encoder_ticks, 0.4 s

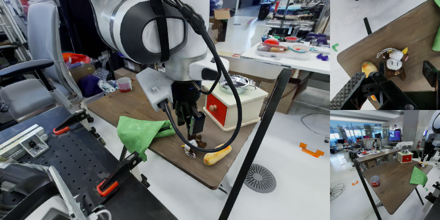R joints -14 32 0 -128 -2 162 10, 524 -125 84, 2 -2 -100, 38 93 -1, 60. Camera 256 -353 408, 53 61 -59, 73 -68 -6
1893,2417,2051,590,2026,3894,2165,60

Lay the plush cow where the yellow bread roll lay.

1867,2424,2068,629,2033,3845,2130,60
